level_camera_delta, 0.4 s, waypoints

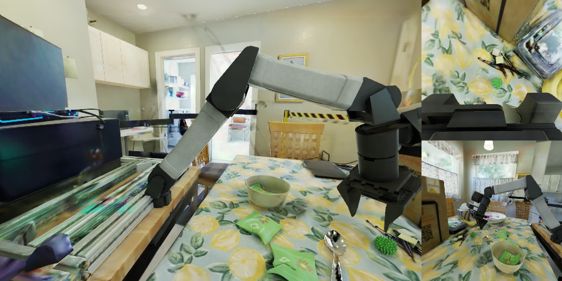R 337 231 320, 37 92 16, 43 -2 -90, 53. Camera 316, 0 19 98, 100 0 0

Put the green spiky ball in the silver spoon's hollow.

R532517501501543504517
